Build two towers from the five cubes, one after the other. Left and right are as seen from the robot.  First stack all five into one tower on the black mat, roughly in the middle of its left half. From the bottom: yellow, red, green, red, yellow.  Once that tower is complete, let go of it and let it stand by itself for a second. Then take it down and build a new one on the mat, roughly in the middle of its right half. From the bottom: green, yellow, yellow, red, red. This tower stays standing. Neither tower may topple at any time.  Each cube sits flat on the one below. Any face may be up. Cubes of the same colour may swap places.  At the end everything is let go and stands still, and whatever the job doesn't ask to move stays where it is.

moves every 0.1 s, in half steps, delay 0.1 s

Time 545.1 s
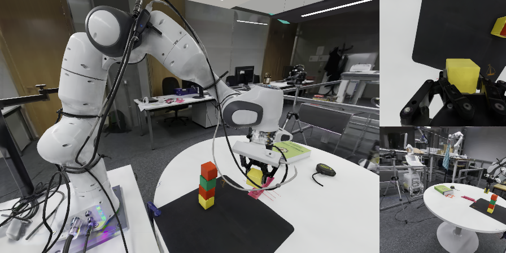C522 R557600369502600501428500569050e448483371

R331368527497538506490
R314408528497534506490
R306438531495530503490
R314480528495522503490
R329510527496518501490
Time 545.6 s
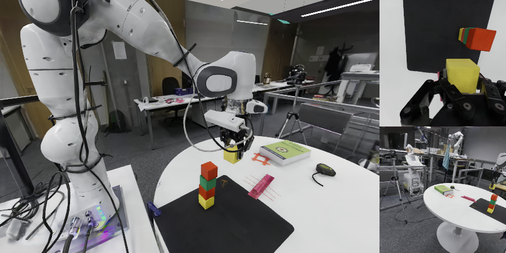C522 R533582376500600501442499581050e424472365

R369528516498512502490
R410536506496508499490
R447526499496506497490
R470514495494504497490
R481504495495504495490
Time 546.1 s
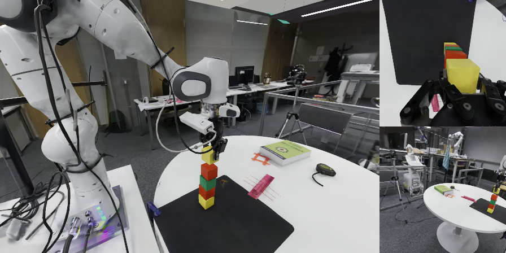C522 R518587378498600502445497583050e412470361

R485498495495504495490
R485496495497504495490
R485496495496504497490
R486496498
R490496498
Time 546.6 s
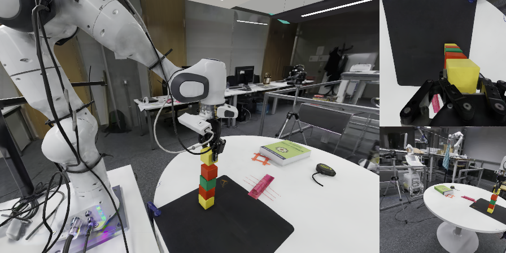C522 R517587378499600500445499584050e411470361

R494498497
hold
hold
R502502498
R504502501
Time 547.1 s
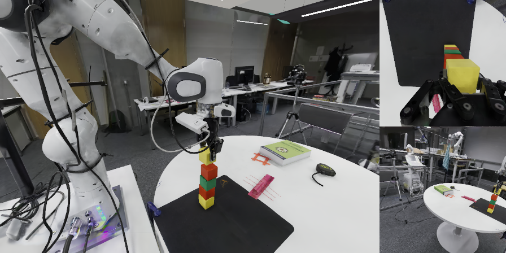C522 R515587378500600500446500584050e409470360

R504502501
R504502501
R504502501
R504502501
R504502501
R504502501
R508516501
R514530502498504500490
R514540502
R512546502
R506534503
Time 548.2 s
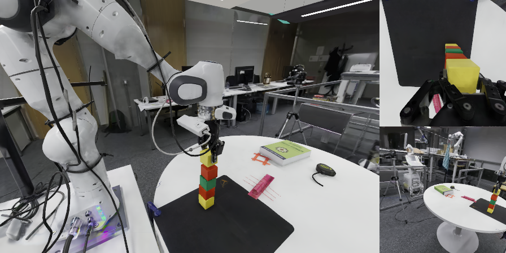C522 R517591378500600499447501585050e411470361

R502520502
R499508504
R498506502
R498504502
R498504502
R498504502502502500536
